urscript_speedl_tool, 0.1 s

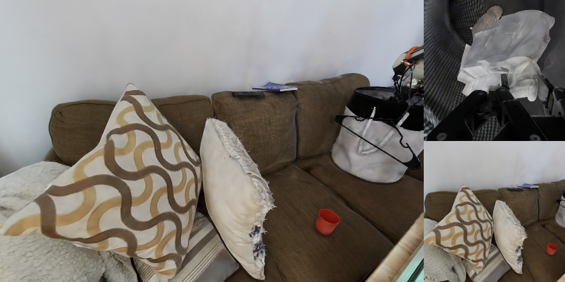R 948 433 948, -8 99 7, -36 4 -93, 38. Camera 791, 3 56 83, 100 -6 0

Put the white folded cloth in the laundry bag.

speedl(in_tool([0.001, 0.007, 0.123, -0.04, -0.07, 0.05]), a=5)
rq_move(253)
